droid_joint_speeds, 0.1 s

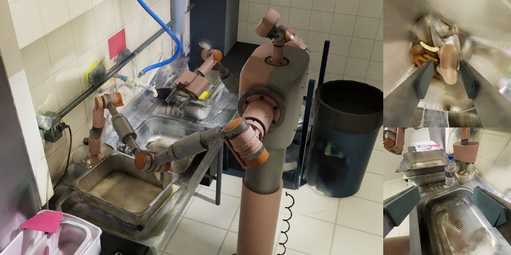R joints 130 -90 -105 -110 52 93 -19, 419 -20 259, 36 79 -49, 91 -42 -1, 78. L joints -143 -89 133 -63 -30 92 -57, 676 234 86, 21 -6 -98, 32 -94 13, 38. Camera -251 1455 1240, 31 -77 -56, -93 -37 0

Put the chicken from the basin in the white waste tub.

[0.00, 0.00, 0.00, 0.00, 0.00, 0.00, 0.00, 0.00, -0.21, 0.08, -0.10, -0.31, -0.16, 0.41, -0.03, 0.23]
